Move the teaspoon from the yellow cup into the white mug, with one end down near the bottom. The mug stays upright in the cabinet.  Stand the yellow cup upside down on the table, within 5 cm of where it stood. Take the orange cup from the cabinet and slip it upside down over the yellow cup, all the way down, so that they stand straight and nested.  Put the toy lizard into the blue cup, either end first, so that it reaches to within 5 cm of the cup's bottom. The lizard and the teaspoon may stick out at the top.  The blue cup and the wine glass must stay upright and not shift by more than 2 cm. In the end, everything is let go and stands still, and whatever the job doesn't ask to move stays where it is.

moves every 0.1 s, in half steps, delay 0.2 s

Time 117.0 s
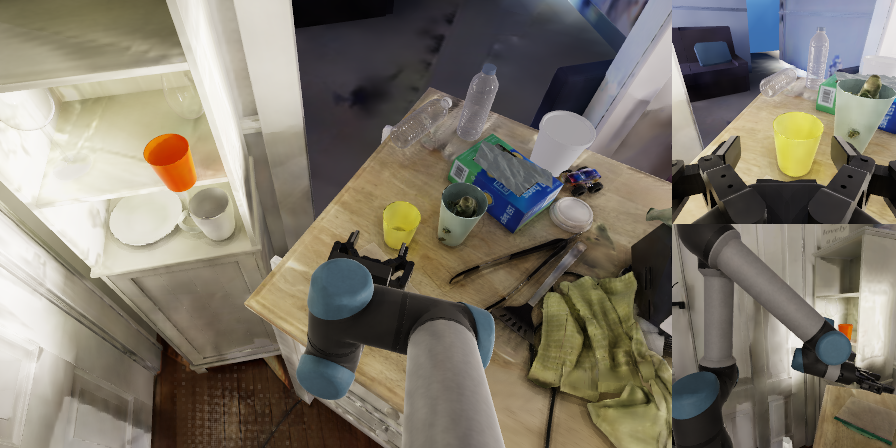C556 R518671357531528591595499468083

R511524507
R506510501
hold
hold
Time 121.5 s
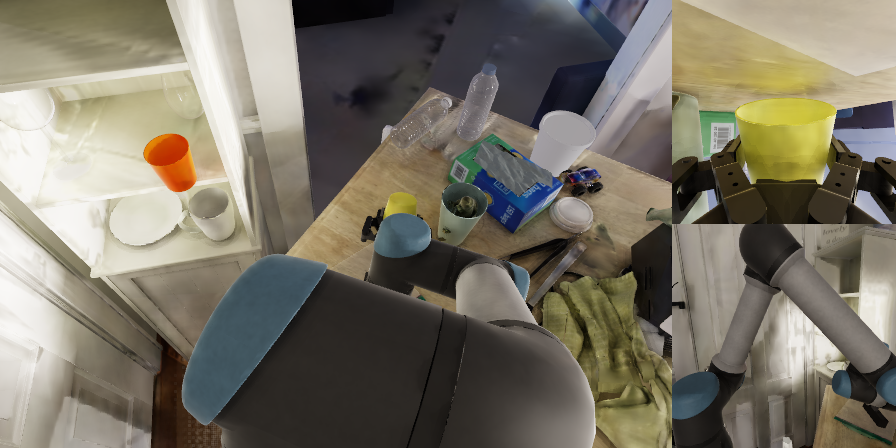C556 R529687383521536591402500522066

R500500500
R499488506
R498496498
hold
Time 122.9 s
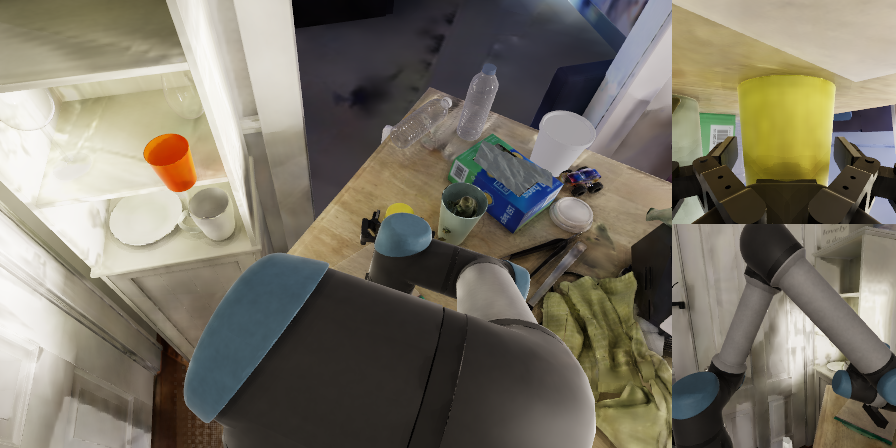C556 R529687383520535591402499522085

hold
R499482492
R497464482
R487432465
R477412455
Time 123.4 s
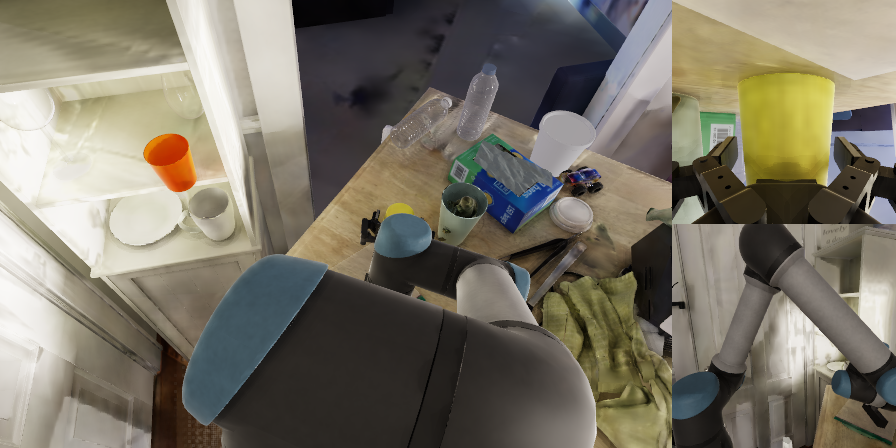C556 R529685382520535591402499522085

R435408453508494499500
R401420456514490498500
R367438460520486499500
R365444463520488499500
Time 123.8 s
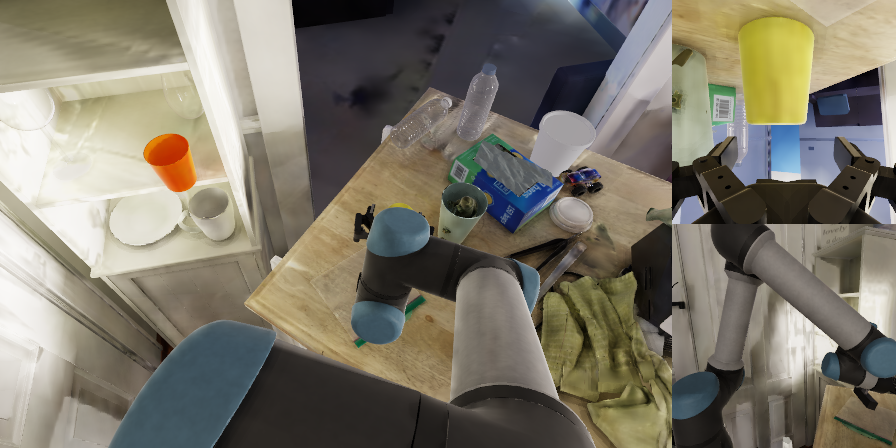C556 R519669374518531593402499519085

R359448464520486499500
R360448465520486499500
R358450466520486499500
R358452468520486499500
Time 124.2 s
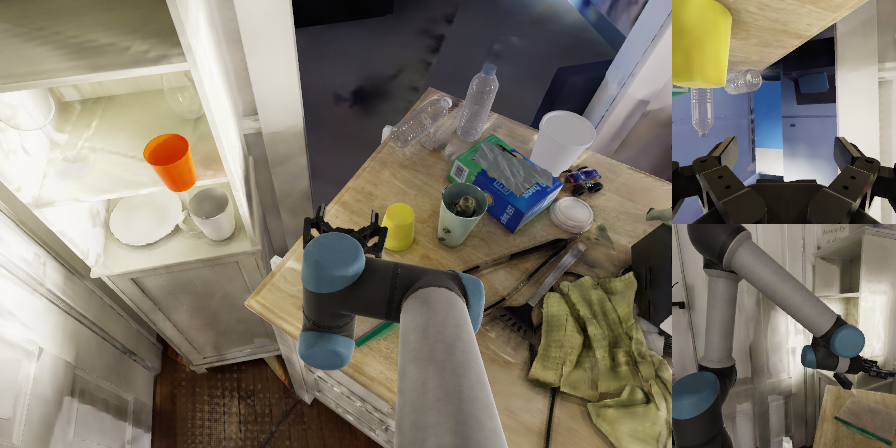C556 R498660368511521597401498512085

R358454470520486499500
R357454472520486499500
R355456476520488499500
R353458478520486499500
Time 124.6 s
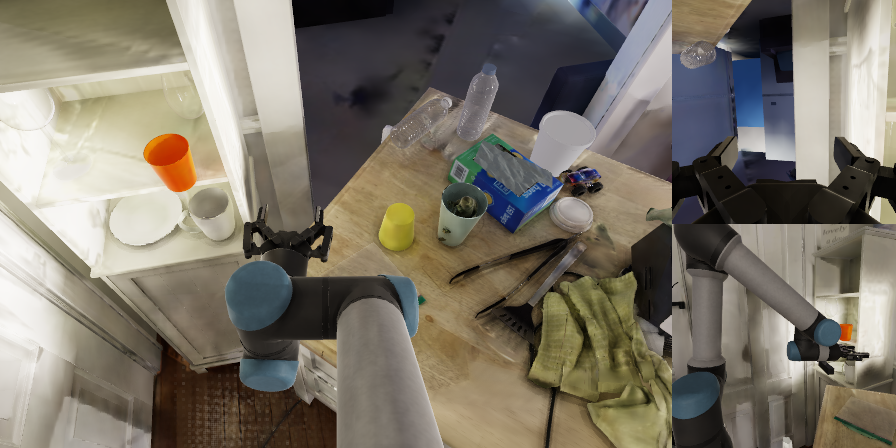C556 R473651363503508600400497503085

R353466487520486499500
R352472493518486499500
R367482503516488498500
R382488507514490498500
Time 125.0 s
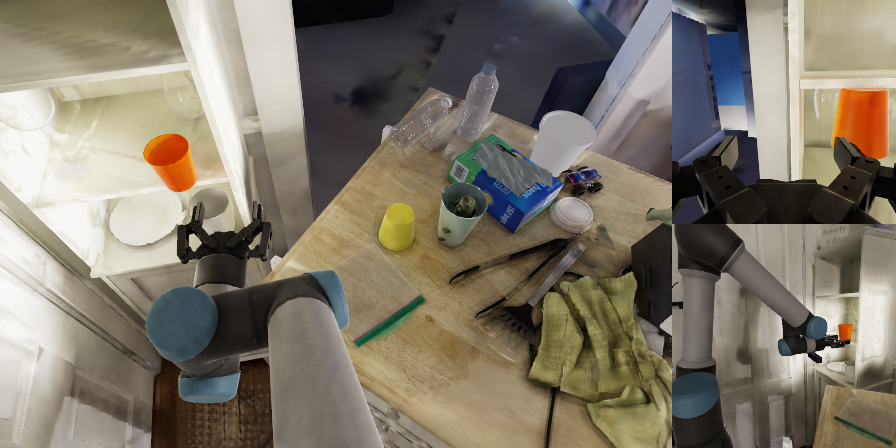C556 R447643360494495600400498494085

R418496508510494499500
R438500505506496499500
R472504502
R486506500
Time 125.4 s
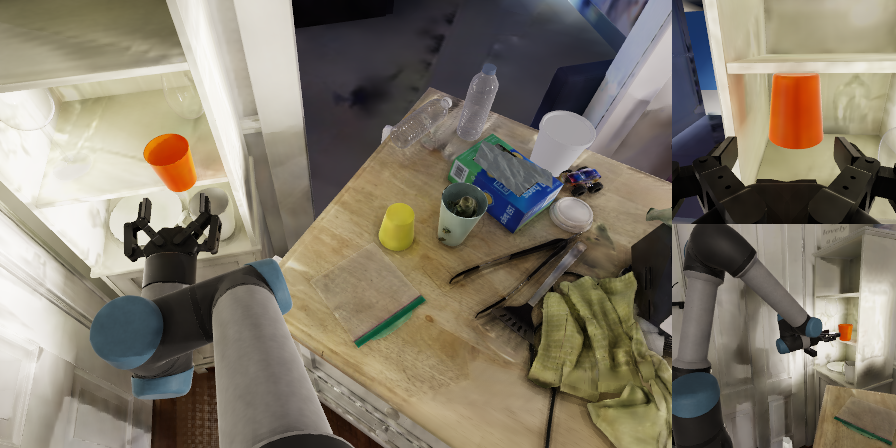C556 R427640361489486598401499488085

R498506500
R498506500
R498506500
R498504500
hold
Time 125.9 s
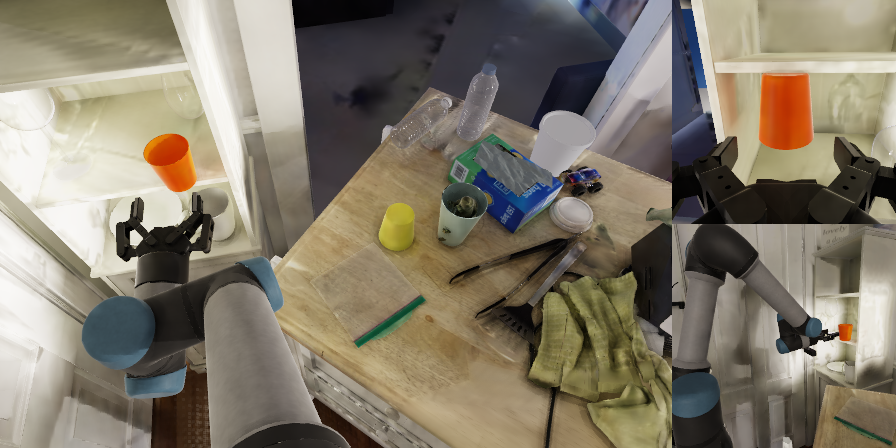C556 R426640361488486598401499488085

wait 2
R498502516
R497502533
R493502553
R493502564
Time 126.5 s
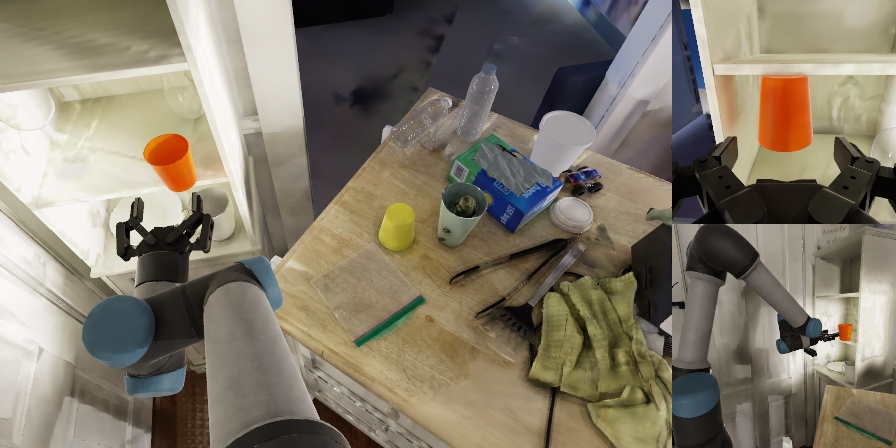C556 R425640362488486598401500488085

R493500568
R495500565
R496500557
R497502551
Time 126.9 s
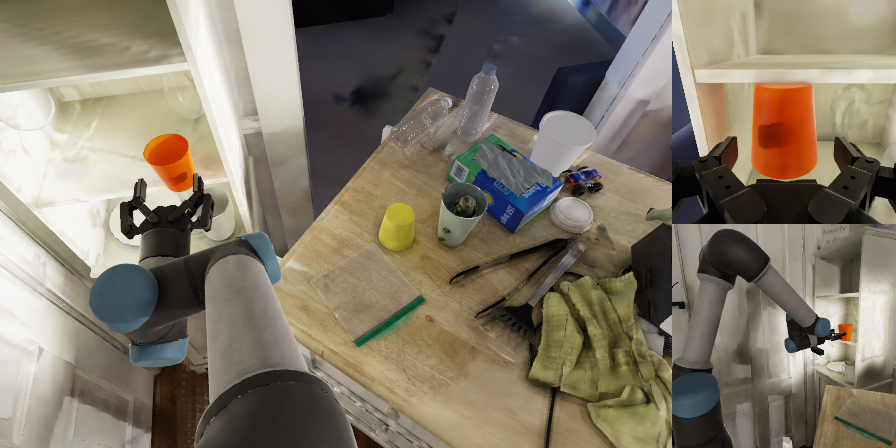C556 R424640373488486598401500488085

R499502538
R501502532
R501502518500500500460
R501502510500500500460
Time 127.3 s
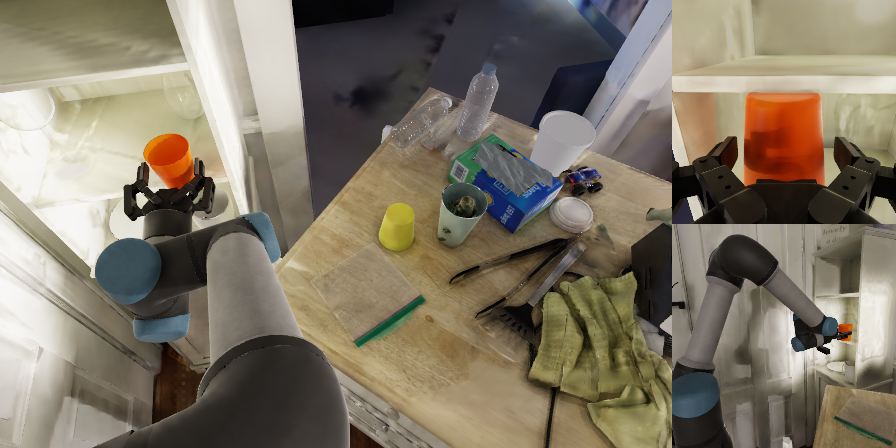C556 R423640382488486598401500488085

R502502502500500500460
R502502502500500500460
R502502502500500500460
R502502502500500500460
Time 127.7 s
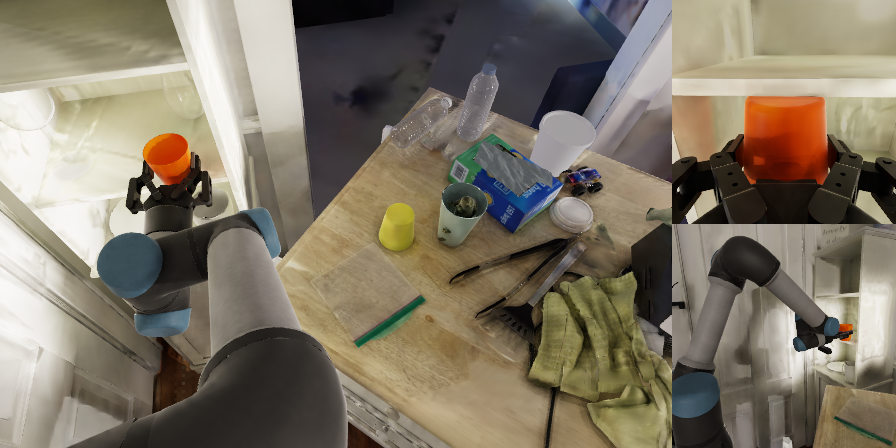C556 R422640383488486598401500488067

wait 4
R502490488
R504476473500500498490
R513474436501502490490
R519478406503502481490
R557488403501508447490
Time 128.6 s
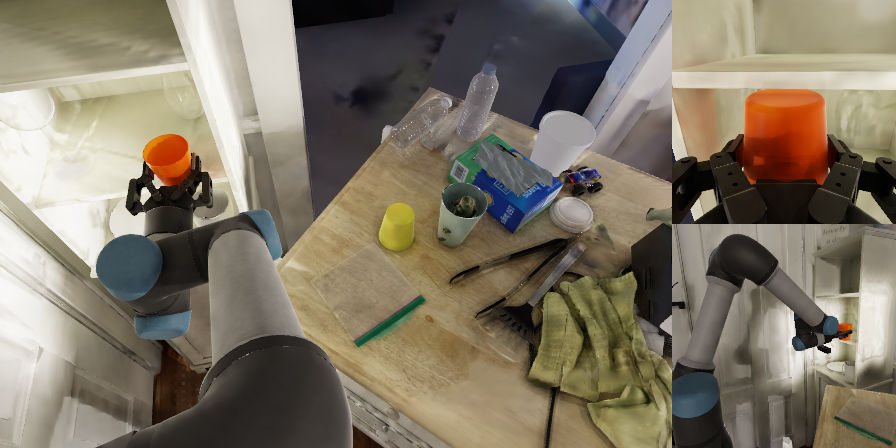C556 R423639380488486598401501488067

R590492423501512419490
R624498460497518395490
R629504482497518393490
R634508501496518389490
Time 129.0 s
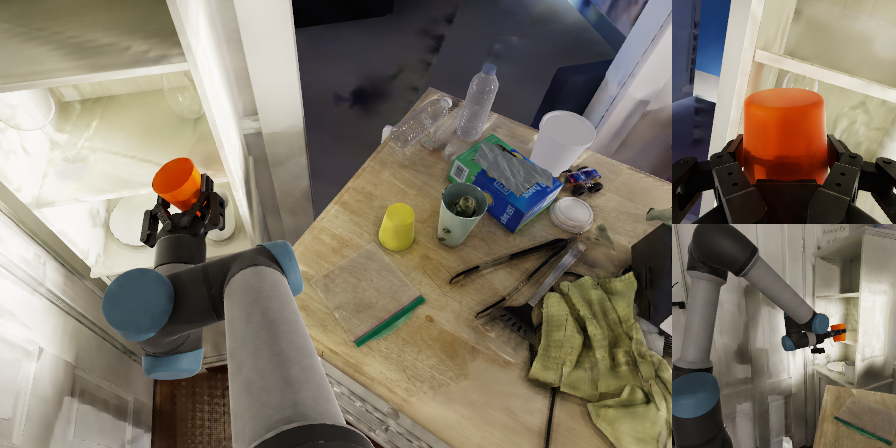C556 R438639364490492599410543494067

R634510501494516390490
R634512507492514388490
R632514507490512388490
R631520514490510388490
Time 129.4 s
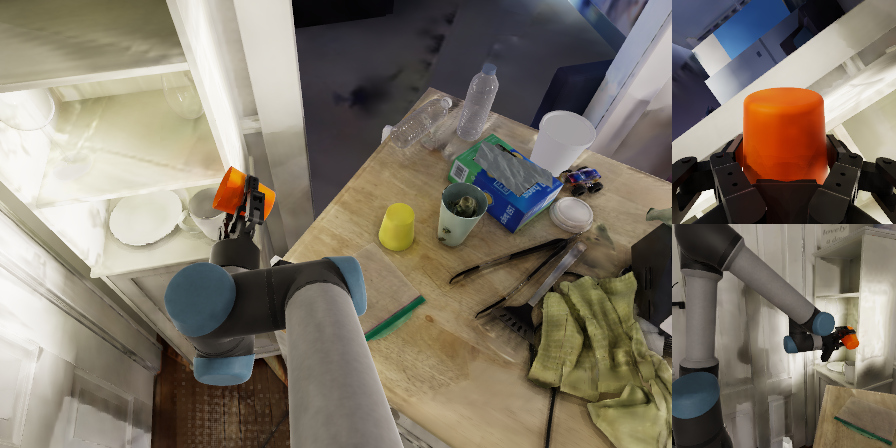C556 R462642365498501600458591498067

R629522514488510389490
R630524520486508389490
R626528522482508389490
R627534526480506390490
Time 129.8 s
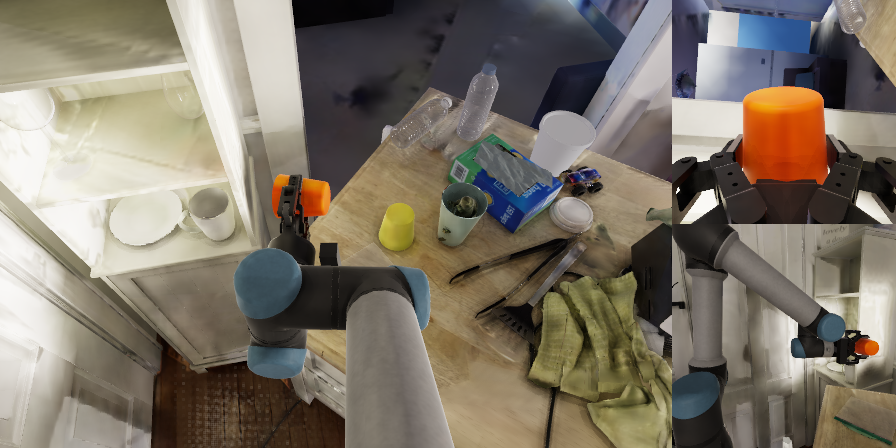C556 R483647367506507600518598492067

R624538531478508388490
R622540535476506390490
R620540537474506391490
R608538537477504408490
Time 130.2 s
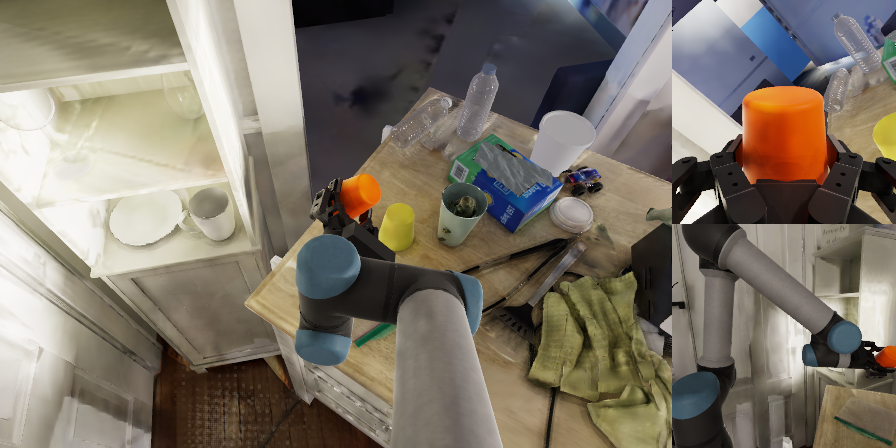C556 R508654373519512597581555477067

R596534537479502424490
R567526531485500454490
R548516523490498471490
R520506511496498488490
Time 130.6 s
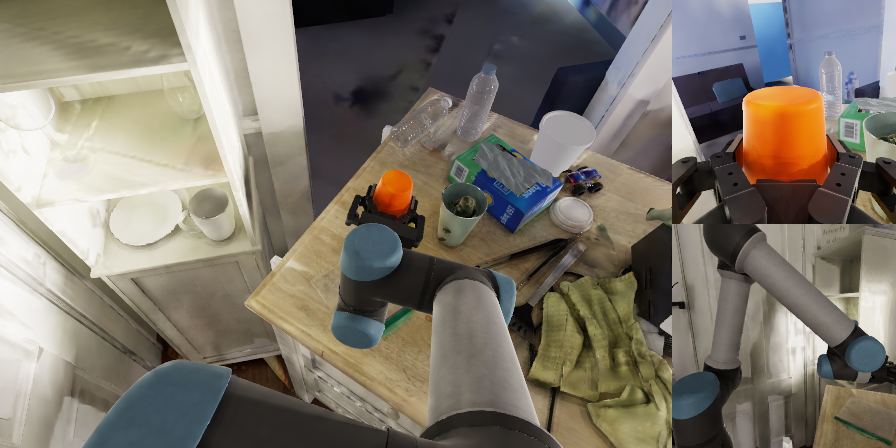C556 R524661378527514595595510472067

R509498507
R498494502
R498494502
R498496502
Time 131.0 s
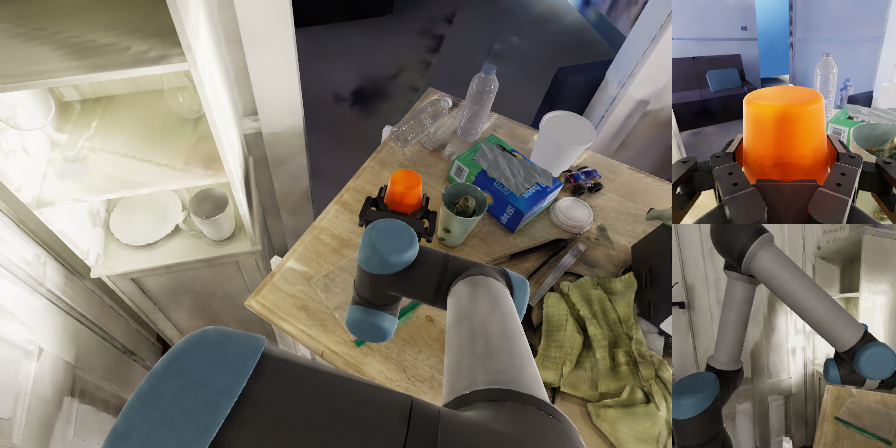C556 R529663380527515595596500472067

R498496502
R498496502
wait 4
R500516502498500500490
R500534502496500503490
R500554502
R500558500
R500564500
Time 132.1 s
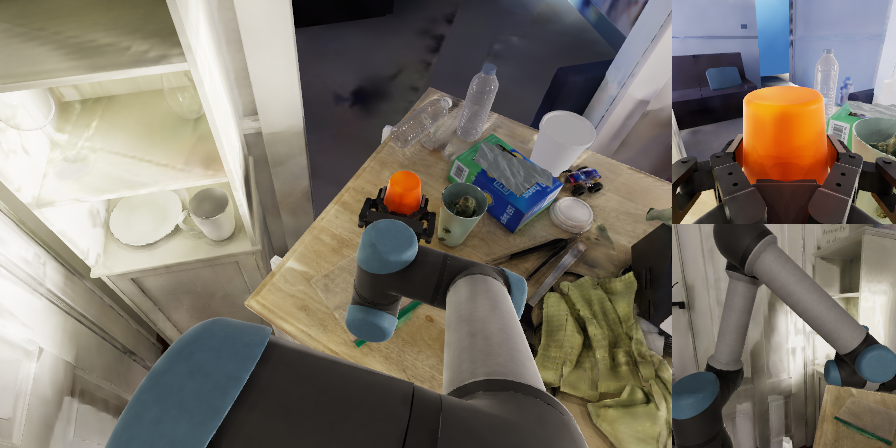C556 R529667381527516595596501472067

R500566498
R500562498
R499556496
R500542498
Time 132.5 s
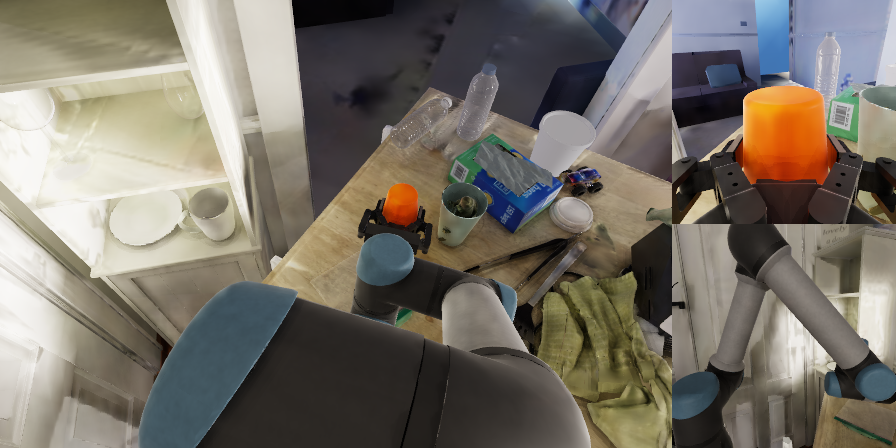C556 R529678381527516595596501472067

R500534498
R500520498
R499512496
R499508496
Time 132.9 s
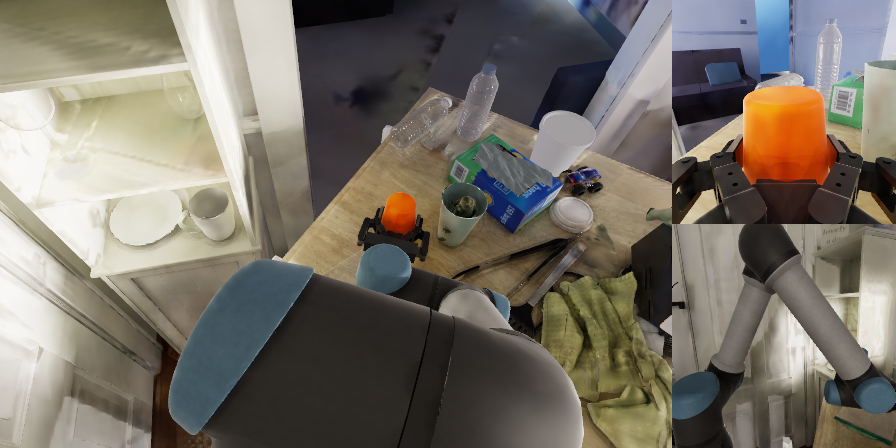C556 R529683381527516595596501472067

R499506496
R500506498
R500506498
R500504498
hold
R500502498498500500518
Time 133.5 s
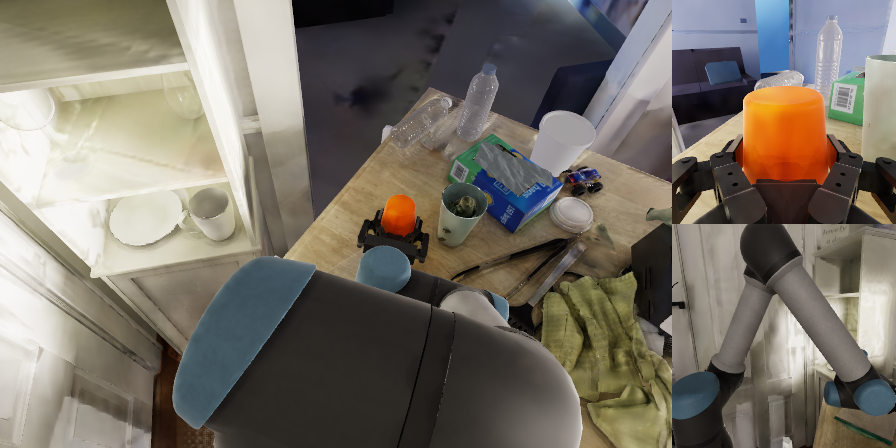C556 R529684381527516595596501473067

R500500500498500500518
R502500500500500500518
R502496502500500500512
R496490486
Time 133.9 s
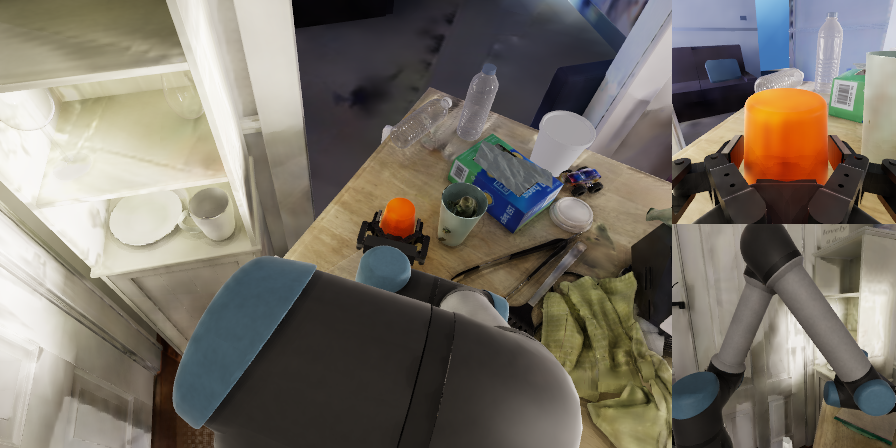C556 R528684381527517595596501473079

R492486469
R481470438
R476462419
R473456411
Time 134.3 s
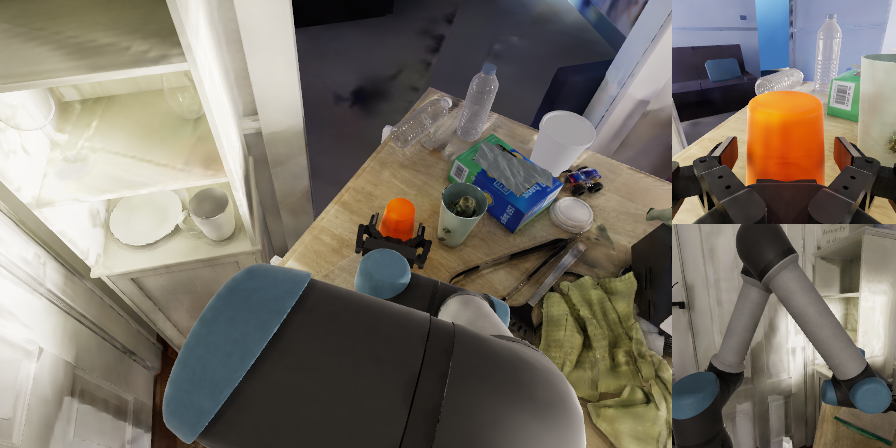C556 R527683376527518595596501473085

R478460414
R483468436
R487478453
R495488480
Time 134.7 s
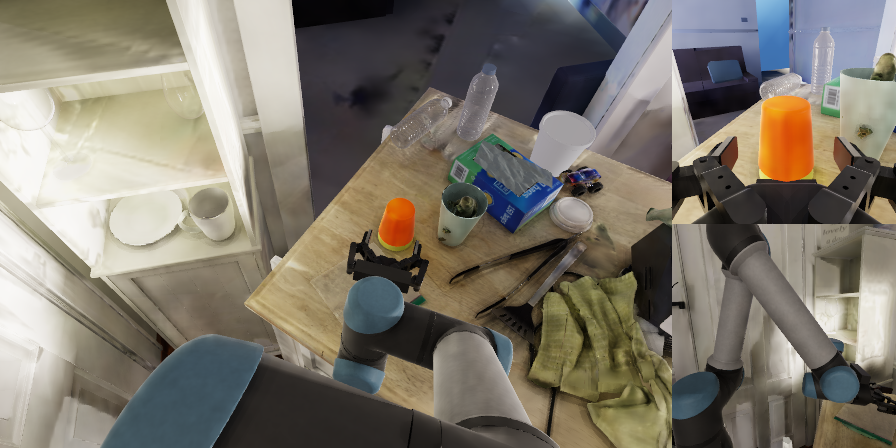C556 R523676362527518595596501473085

R499494490
hold
hold
hold
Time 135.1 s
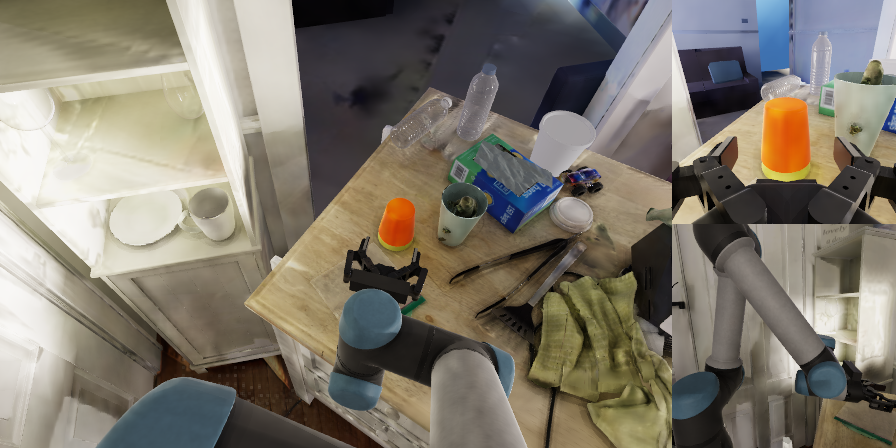C556 R522674358527518595596501473085

hold
hold
hold
hold
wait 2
